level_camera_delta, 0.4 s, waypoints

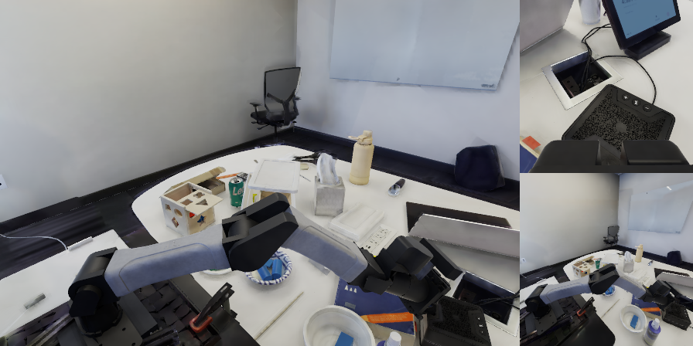R 381 581 434, 85 51 11, 13 0 -99, 0. Camera 661, -1 44 90, 100 3 0

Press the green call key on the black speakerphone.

R497507501499500503500
